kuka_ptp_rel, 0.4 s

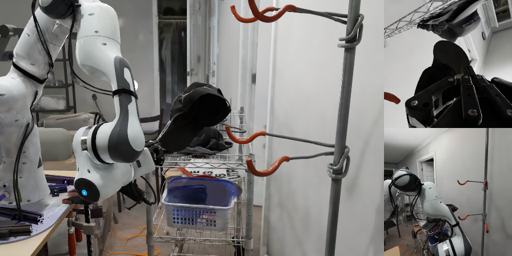R joints 5 32 -42 -140 86 64 -142, 431 12 98, 37 93 7, -86 31 41, 4. Camera 575 -1095 417, -3 97 -23, 100 4 0

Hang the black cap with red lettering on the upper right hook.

PTP_REL {A1 -4.51, A2 7.40, A3 1.94, A4 9.37, A5 -3.53, A6 -2.71, A7 -5.70}
GRIP(0.3)
